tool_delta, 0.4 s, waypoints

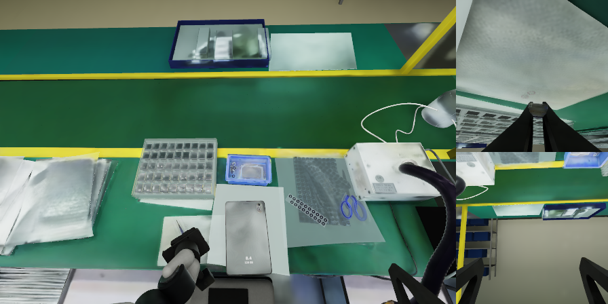R 236 272 -22, 4 61 79, -100 -1 6, 89. L -142 617 51, -29 85 44, -83 0 -55, 8. Camera 652, -2 88 47, 100 3 0

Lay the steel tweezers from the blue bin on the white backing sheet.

L506506510499500500495
